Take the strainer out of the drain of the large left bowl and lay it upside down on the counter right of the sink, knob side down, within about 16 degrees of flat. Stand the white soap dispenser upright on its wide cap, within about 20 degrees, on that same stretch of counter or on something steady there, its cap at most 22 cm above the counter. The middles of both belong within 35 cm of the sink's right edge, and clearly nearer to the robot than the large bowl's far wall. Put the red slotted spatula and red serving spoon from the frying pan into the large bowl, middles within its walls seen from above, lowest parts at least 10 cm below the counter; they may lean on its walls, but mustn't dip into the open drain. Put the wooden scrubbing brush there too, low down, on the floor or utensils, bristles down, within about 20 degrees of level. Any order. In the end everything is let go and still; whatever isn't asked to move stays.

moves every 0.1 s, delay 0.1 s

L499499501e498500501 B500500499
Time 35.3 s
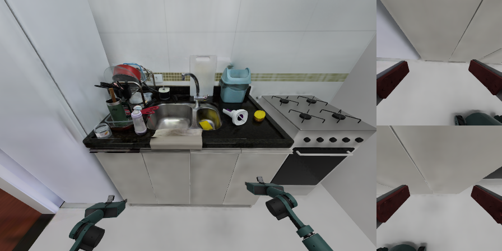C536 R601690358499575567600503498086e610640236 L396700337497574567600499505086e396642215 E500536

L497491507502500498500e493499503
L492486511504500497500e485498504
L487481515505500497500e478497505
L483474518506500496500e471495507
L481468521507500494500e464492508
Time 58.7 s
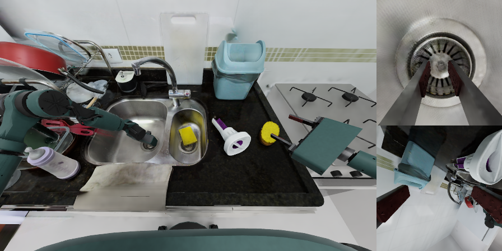C552 R579586319448528581428537441086e654503259 L437680356508597525594501466023e418547303 E500552

L500503500e492504502
L499502500500500500477
L500501500500500500477
L501500500500500499492
L500500500500500500493
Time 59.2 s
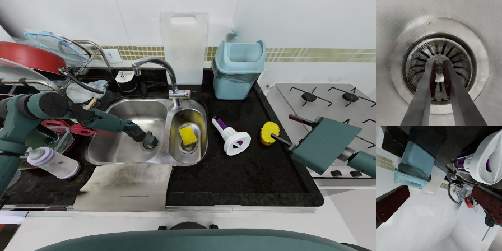C552 R579586319448528581428537441086e654503259 L438681356508596525594500466009e416549303 E500552

L500500500500500500493
L499494499
L500488499
L500491501
L500491501
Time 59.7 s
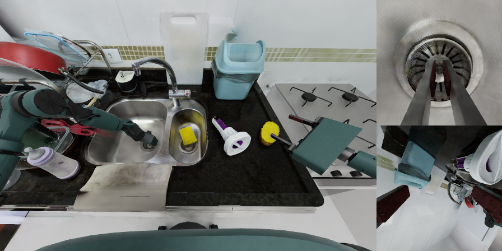C552 R579586319448528581428537441086e654503259 L437679356509597525594500466009e416547303 E500552

L500487500
L500491501
L500491501
L501487500
L501491501
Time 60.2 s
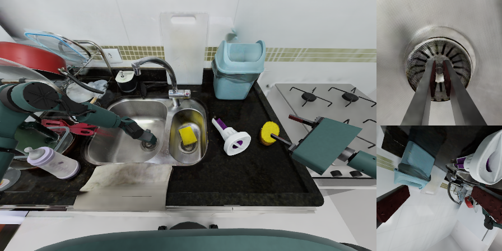C552 R579586319448528581428537441086e654503259 L437674355508597524594501466009e415542303 E500552

L500491501
L500488500
L500491501
L500497501
hold
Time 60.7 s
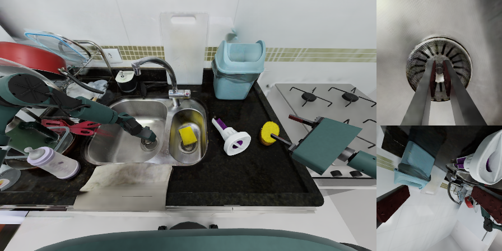C552 R579586319448528581428537441086e654503259 L437668356508596525594501466009e414538302 E500552

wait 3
L501497501500499499493e499497500
L503489501501496497493e496490498
L505479501503492493493e493480496
L508469501505489489493e490471494
L511461498504486486493e487465491
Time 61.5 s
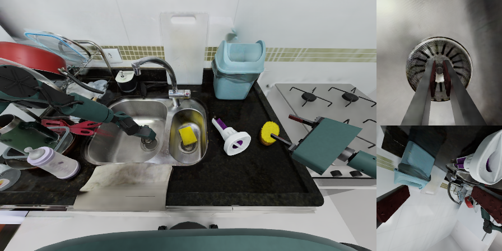C552 R579586319448528581428537441086e654503259 L439663356514595528597494475009e412532301 E500552

L515454493503486483493e485462488
L519450488502486481493e485460484
L522448483501486479493e485461482
L524449479500488479493e487463480
L523452477498490480493e488468480
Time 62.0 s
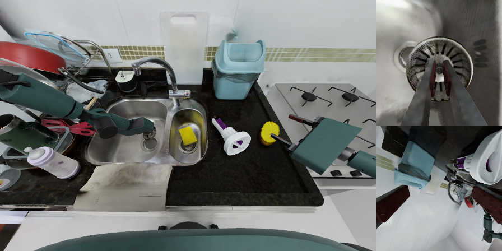C552 R579586319448528581428537441086e654503259 L449638349536585538592460501008e405513293 E500552

L520458478497492483493e488474482
L515468482498495487493e491481486
L509481489499497492493e495489491
L503493496e498496497
hold
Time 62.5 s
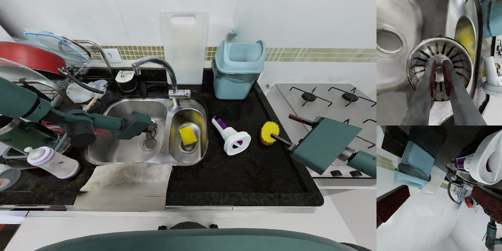C552 R579586319448528581428537441086e654503259 L457622340551576541579439513008e400502286 E500552

hold
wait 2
L504497499499499498493e499500500
L516489498499498492493e499499499
L530478495499498485493e501498498
L540467490497497480493e501497497
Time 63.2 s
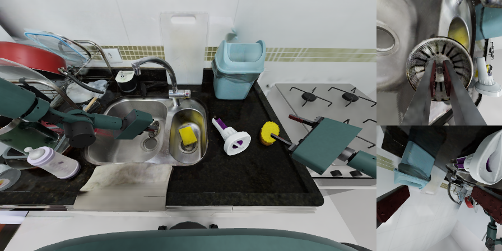C552 R579586319448528581428537441086e654503259 L463618339557571542572432516008e400501286 E500552

L546458485495497475493e500496496
L549450479492498471493e501496496
L548444472490500469493e501495496
L543440467488502470493e501495495
L536441465486504471493e500495495
